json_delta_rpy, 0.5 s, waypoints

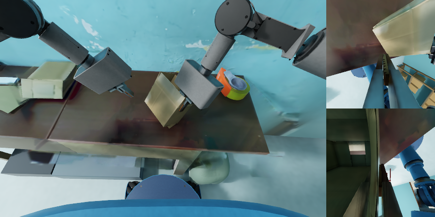R 421 -67 124, -23 35 -91, -84 -54 0, 2. L 450 110 170, 0 -53 -85, -1 -85 53, 0. Base. Head 0 57. Camera 148 0 545, 54 0 -84, -1 -100 0

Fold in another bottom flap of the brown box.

{"right": {"position": {"x": -1.0, "y": -1.4, "z": -0.3}, "rotation": {"roll": -11.2, "pitch": -7.8, "yaw": 15.2}, "grip": 0.00}, "left": {"position": {"x": 0.0, "y": -0.1, "z": 0.0}, "rotation": {"roll": 0.0, "pitch": 0.1, "yaw": 0.0}}, "base": {"forward": -0.1, "left": 0.0, "turn_left": 0.0}}
